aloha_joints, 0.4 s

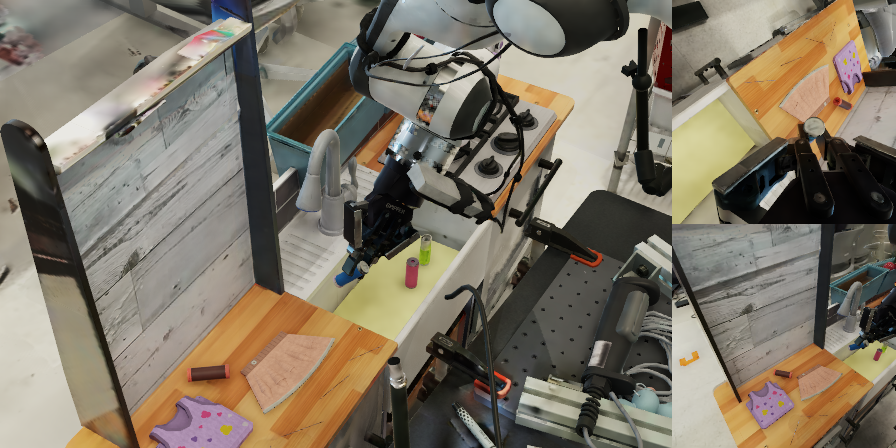R joints 19 53 -29 -112 88 117 -49, 547 46 110, 9 66 -75, 39 67 63, 16. Camera -5 795 1050, 45 -58 -68, -79 -62 0
[0.332, 0.930, -0.502, -1.948, 1.528, 2.040, -0.849, 0.19]

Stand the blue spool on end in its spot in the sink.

[0.206, 1.103, -0.532, -1.746, 1.492, 1.962, -0.198, 0.00]
